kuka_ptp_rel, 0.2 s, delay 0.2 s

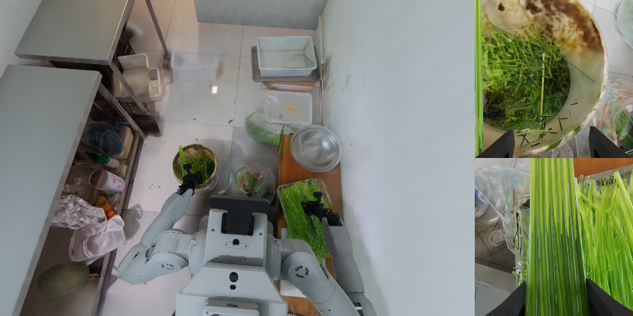R joints 59 -43 -27 124 -54 -41 16, 280 -393 168, 49 40 -77, 21 -92 -34, 41. L joints -27 38 -7 -127 77 30 -49, 403 268 164, 63 -3 -78, 26 -94 25, 55. Camera 57 7 1490, 34 1 -94, 8 -100 1

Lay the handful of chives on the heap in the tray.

R: PTP_REL {A1 -0.34, A2 1.91, A3 0.01, A4 -0.56, A5 9.30, A6 0.49, A7 3.39}
R: GRIP(35.4)
L: PTP_REL {A1 0.48, A2 -0.60, A3 0.58, A4 1.65, A5 -1.38, A6 2.10, A7 -2.34}
L: GRIP(54.5)
